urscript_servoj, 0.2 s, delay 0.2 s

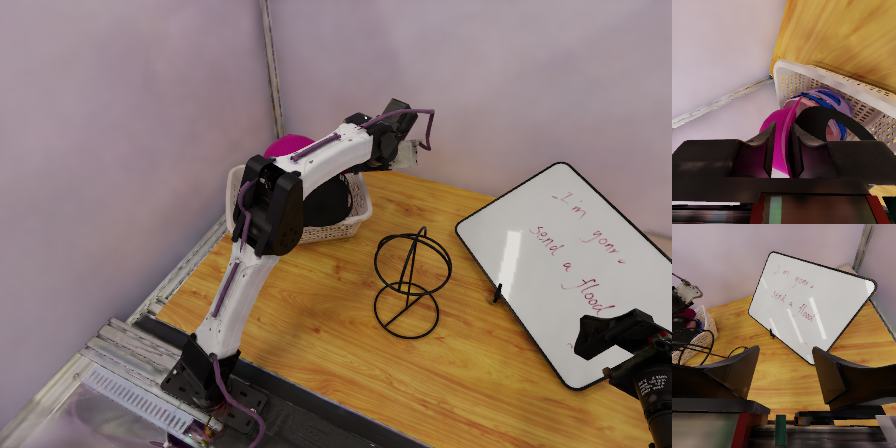R joints 6 28 30 -14 2 18, 262 -278 236, 98 6 -21, 0 -96 -29, 85. L joints -17 131 126 -49 -36 54, 555 262 192, 63 42 -66, -57 -33 -75, 21. Camera -121 -4 732, 62 28 -73, 41 -91 -1
servoj([0.1089, 0.4912, 0.5263, -0.2422, 0.0390, 0.3127]) # right
rq_move(0) # right
servoj([-0.3022, 2.2840, 2.1975, -0.8485, -0.6336, 0.9380]) # left
rq_move(191) # left

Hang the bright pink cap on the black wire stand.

servoj([-0.2759, 2.2299, 2.1958, -0.9554, -0.5307, 1.0780]) # left
rq_move(255) # left
